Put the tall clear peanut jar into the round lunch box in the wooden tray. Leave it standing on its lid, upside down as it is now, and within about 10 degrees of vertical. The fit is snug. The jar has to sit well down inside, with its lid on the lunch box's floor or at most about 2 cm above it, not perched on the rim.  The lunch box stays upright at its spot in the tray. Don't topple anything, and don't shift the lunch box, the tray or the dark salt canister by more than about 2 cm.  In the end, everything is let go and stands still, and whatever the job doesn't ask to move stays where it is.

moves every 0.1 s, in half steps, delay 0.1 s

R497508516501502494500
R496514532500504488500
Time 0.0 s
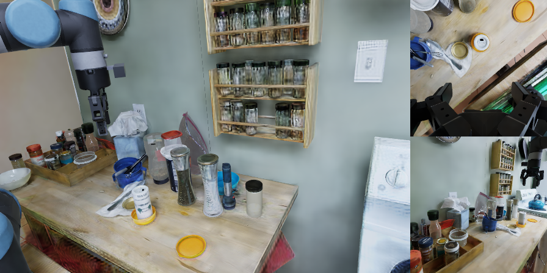C521 R426553420498600501526502403085

R489534569501510472500
R483552601501514460500
R477570636502518443500
R470584663504522434500
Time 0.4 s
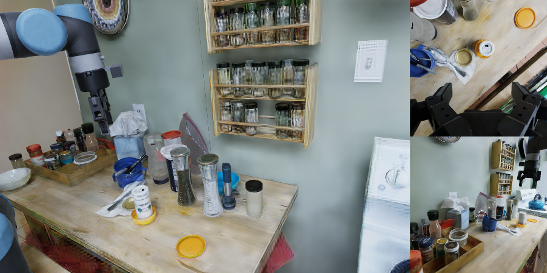C521 R425557428511599502522499402085

R466592681506524426500
R462596692506526422500
R460598696507526418500
R457600698507526418500
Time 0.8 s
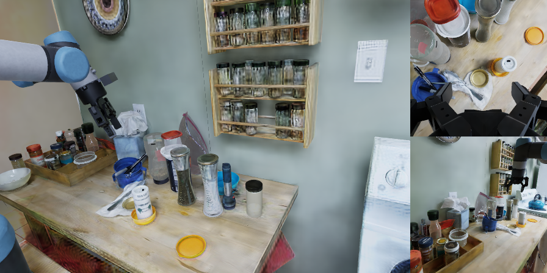C521 R423567450541591500511495401085

R466606695507526416500
R474612693507526416500
R498620666507526420500
R518626642506524424500
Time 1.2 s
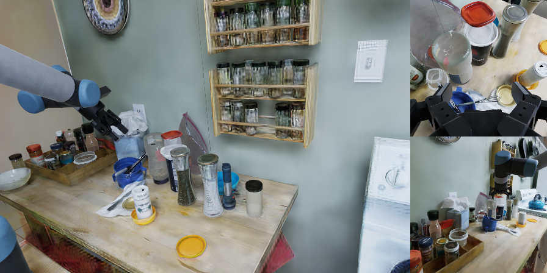C521 R420579473569572495497496400085

R531612597505518438500
R540596560503514450500
R531566530502510468500
R522542514500506480500
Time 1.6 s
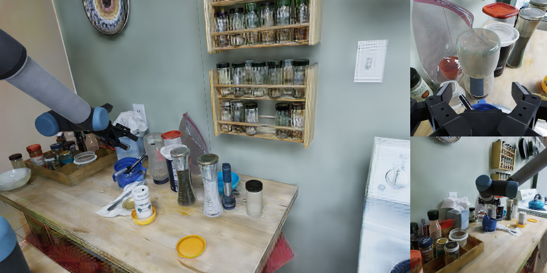C521 R424592485585553490489500401085

R511524506500504490500
R506514503
R502508500
R500504500
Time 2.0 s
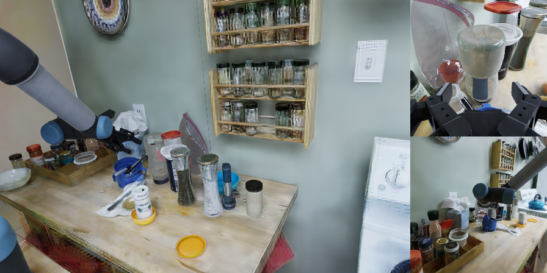C521 R425595486587549489487500401085

hold
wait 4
R513506498
R525512495
R550526491
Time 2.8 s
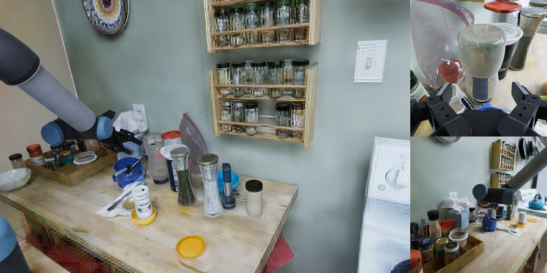C521 R426595486587549489487500401085

R574538485
R580544484
R580544484
R574542485
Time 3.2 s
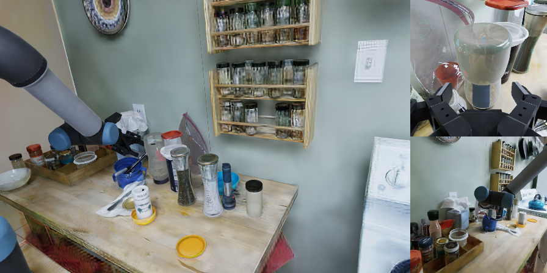C521 R434599485587549489487501401085

R566538486
R555534488
R547528490
R534522492
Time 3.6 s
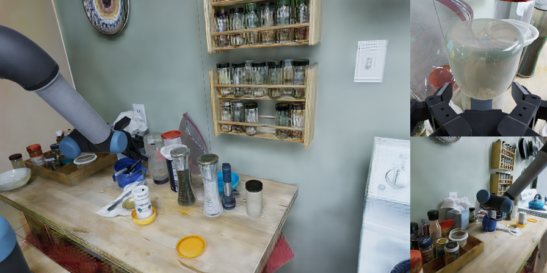C521 R441603484587549489487501401085

R524516492
R516512493500500500460
R511510494500500500460
R507508493500500500460
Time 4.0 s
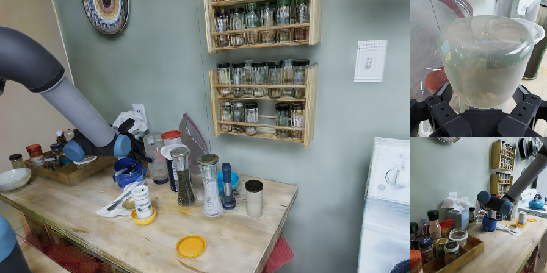C521 R444604483587548489487501401085

R505506495
R503506494498500500460
R503504494498500502460
R503504494498500502460
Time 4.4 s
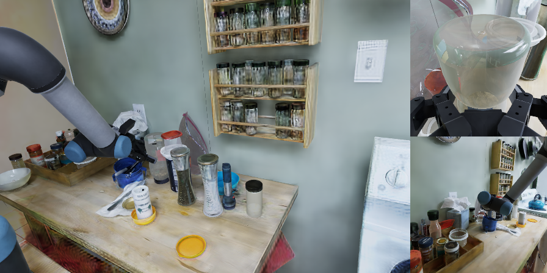C521 R444605483587548490488501401072

R501504496
R501504496
R501504496
R501504496
R501504496
R501504496
R498504498
R498504498
R498504498
R498504498
R498488498
R496472497
R494434499
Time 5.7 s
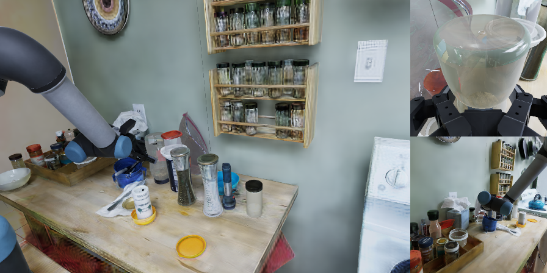C521 R445604483587549489488500401072

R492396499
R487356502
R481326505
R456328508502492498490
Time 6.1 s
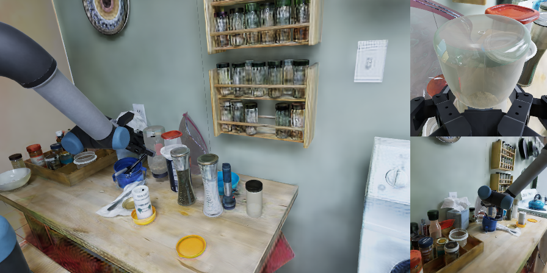C521 R444593483586549489487499401072

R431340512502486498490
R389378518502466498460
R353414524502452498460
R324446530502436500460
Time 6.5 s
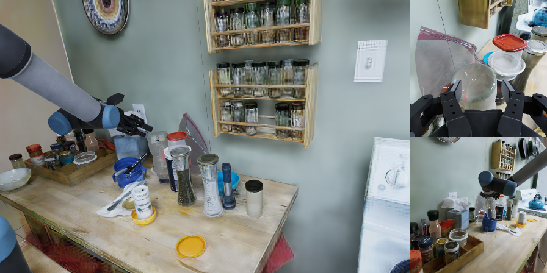C521 R435576484587549496496499400052

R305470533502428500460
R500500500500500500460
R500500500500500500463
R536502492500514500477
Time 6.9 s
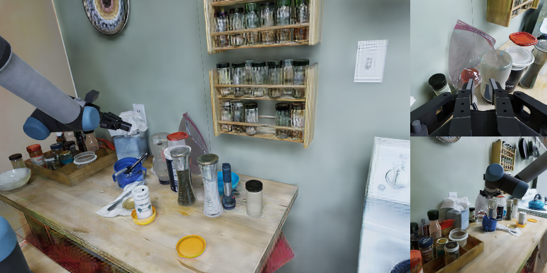C521 R421574487586549511513499401013

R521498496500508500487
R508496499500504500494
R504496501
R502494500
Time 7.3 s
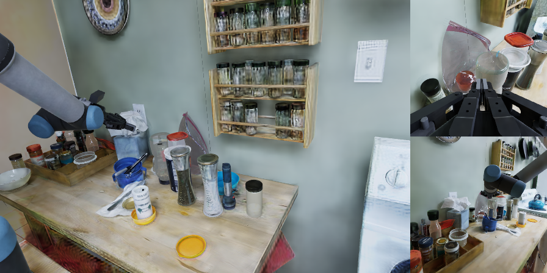C521 R424574486587549508510499400001

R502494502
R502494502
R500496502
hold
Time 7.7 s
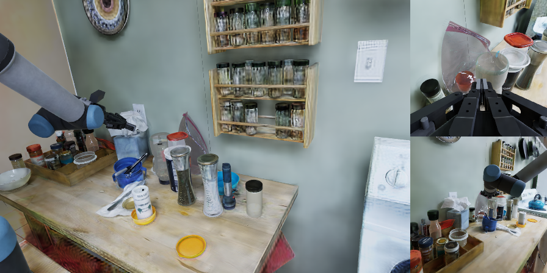C521 R424574486587549507509499400001

hold
hold
hold
R507516497500504498540
R513532494501508494540
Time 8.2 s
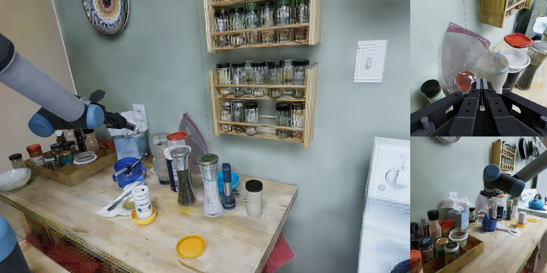C521 R424574487587549507509499400001

R524560492501516492540
R533584488500524488540
R539602485501530486540
R544614484501532484540
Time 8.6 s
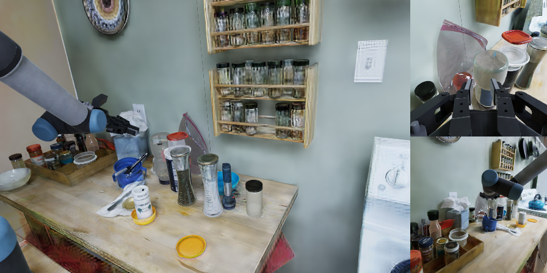C521 R427580486589546501502500400040

R541606485501530486540
R537596487500528488540
R527570489499520492534
R518548493499512494521
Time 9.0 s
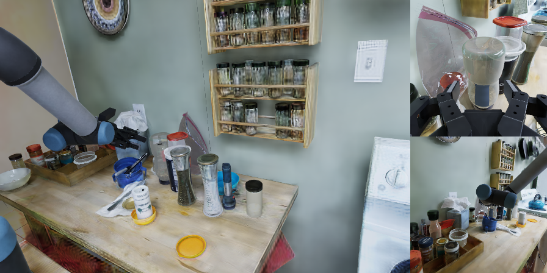C521 R431592484591541490489501401078

R511528496499506496507
R507516497
R502510498
R502508498
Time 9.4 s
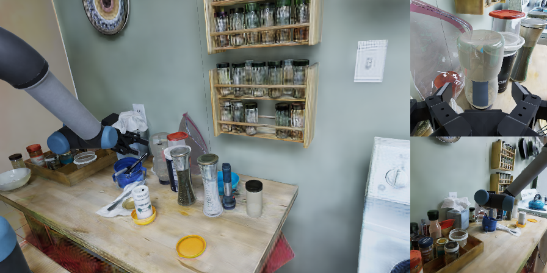C521 R433595484591539488487501401085

R500506498
hold
hold
hold
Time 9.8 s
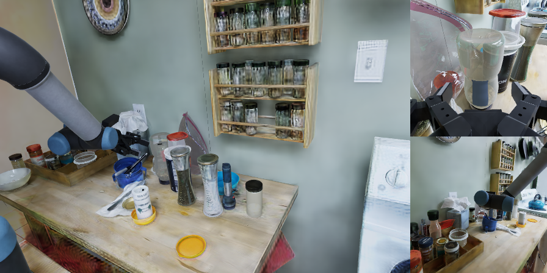C521 R433596483591539488487501401085

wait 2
R513506498
R525512497
R548526493500498502500
R569536490
R575540490
R577538490
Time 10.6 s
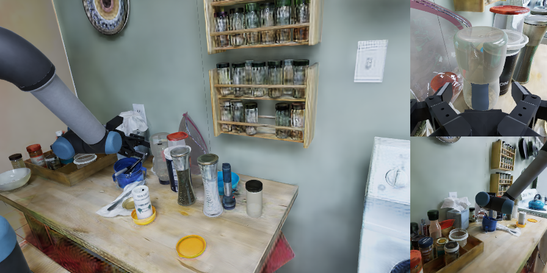C521 R439599483591539488487501401085

R571534491
R565530492
R554524492
R544520494
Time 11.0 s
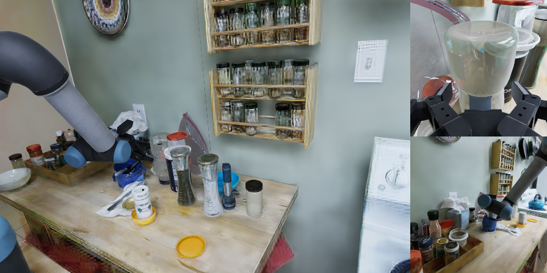C521 R447603482591539489487501401085

R531516496
R521512498
R514508499498500502460
R510506500498500502460
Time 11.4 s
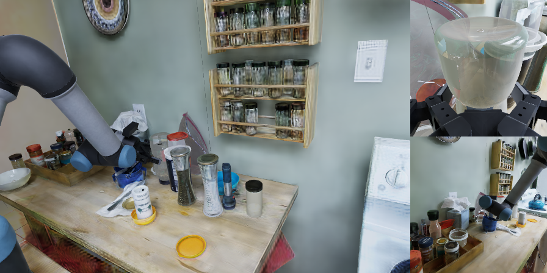C521 R451605481591539488487500401085

R506502499500500500460
R504502501
R502500502500500500460
R502500502500500500460
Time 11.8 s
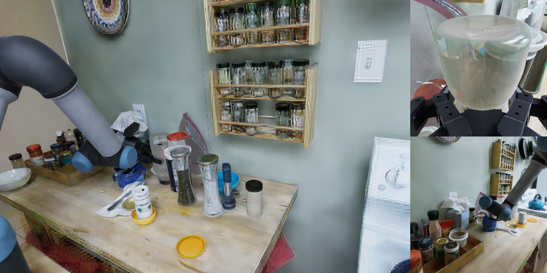C521 R451605481591539488487500401072

R502500502500500500460
hold
R500486502
R498472502
R495440503
R491408506
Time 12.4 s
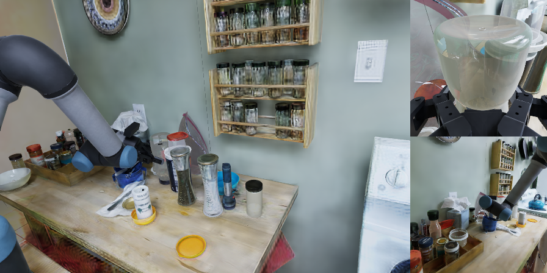C521 R452604481591540488487500401072

R486368510
R480338510
R463332515502496500490
R446336518502494500490
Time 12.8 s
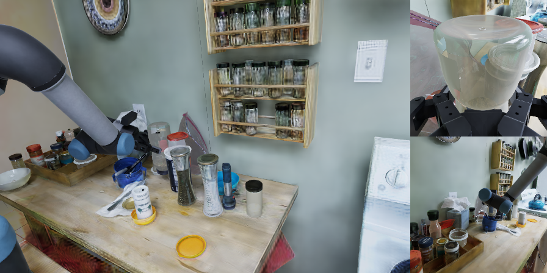C521 R450589482591540488487499401072

R410368526502478500490
R380396533502464498490
R348432541502448498490
R323458544502438498490
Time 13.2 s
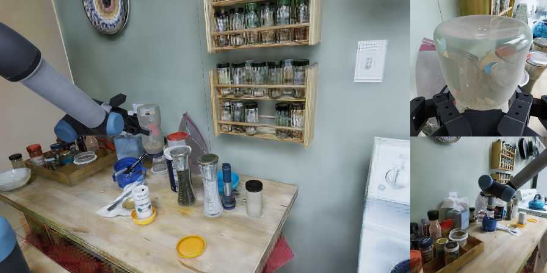C521 R439575485592540497497499400072

R308476550502430500490
R298488550502426500490
R294494555502424500490
R294500559502424500490
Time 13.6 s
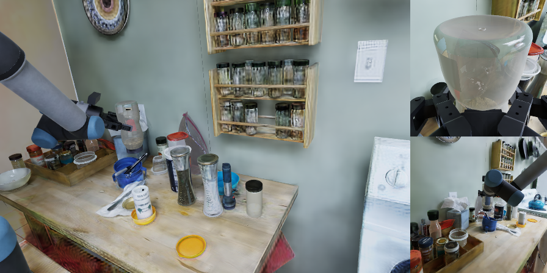C521 R417573492589540523525500403072

R294504568502424498490
R295508572502424498490
R296514578502424498490
R298516583500424500490
